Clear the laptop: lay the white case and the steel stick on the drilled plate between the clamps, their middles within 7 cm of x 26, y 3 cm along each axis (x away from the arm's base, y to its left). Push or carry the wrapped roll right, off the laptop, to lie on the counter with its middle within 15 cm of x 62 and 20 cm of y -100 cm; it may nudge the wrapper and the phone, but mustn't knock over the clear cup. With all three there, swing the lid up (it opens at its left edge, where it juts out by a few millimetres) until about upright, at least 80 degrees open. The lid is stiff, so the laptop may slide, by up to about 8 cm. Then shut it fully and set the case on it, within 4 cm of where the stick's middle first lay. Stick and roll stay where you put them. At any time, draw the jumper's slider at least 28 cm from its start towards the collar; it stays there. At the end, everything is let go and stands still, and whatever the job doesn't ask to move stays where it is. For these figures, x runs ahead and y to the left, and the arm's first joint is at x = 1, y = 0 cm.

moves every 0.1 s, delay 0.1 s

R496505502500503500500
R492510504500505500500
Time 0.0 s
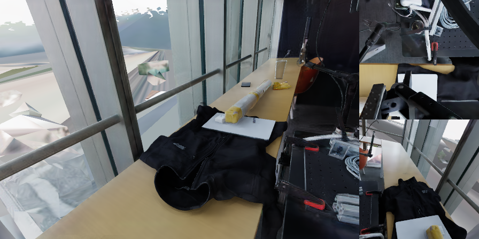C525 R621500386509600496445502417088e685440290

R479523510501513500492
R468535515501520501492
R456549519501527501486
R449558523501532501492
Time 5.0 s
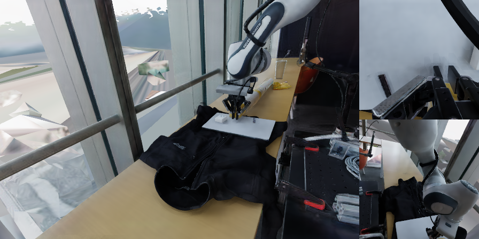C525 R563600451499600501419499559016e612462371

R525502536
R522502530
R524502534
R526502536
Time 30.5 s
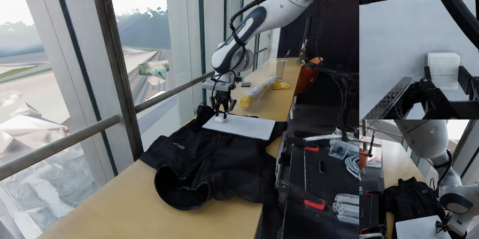C525 R546599454491599490426500568041e608472375

R502496495
R503483492
R504469489
R509456478
R514444466
R523447448499489499490
R529455434498478498490
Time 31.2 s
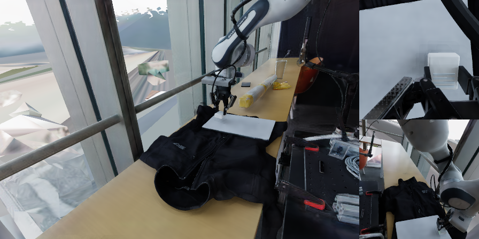C525 R545592453489599491426498567041e609467372

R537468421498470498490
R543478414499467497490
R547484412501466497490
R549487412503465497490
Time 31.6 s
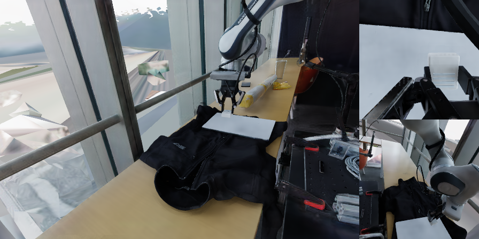C525 R550585435492599485410499544041e614454364

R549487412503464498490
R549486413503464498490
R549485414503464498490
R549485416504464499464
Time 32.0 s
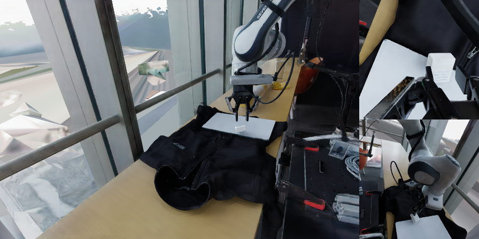C525 R559586411497598483400499509032e620444354

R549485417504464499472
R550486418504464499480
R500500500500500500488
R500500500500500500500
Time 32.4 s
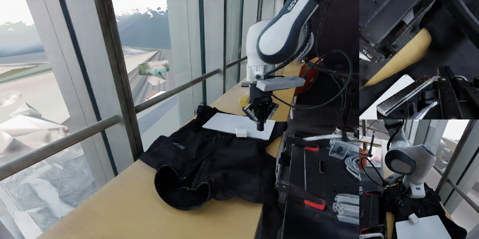C525 R568585389503598483403499476002e626437343

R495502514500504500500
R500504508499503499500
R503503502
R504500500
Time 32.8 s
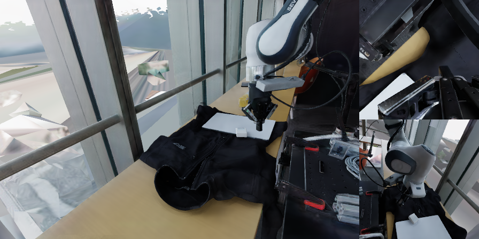C525 R566586391502599483403498476000e625437343

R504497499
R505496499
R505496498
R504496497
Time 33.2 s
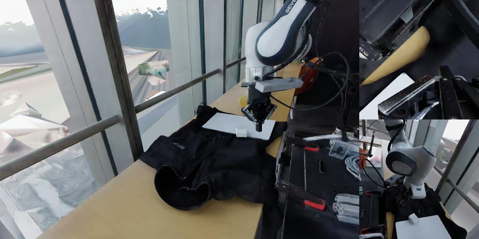C525 R566586391502598483403498477000e625437344

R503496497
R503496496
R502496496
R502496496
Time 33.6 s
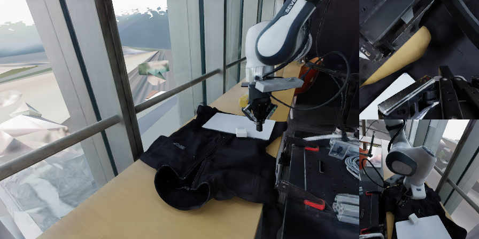C525 R567586391502598482403498478000e625437344

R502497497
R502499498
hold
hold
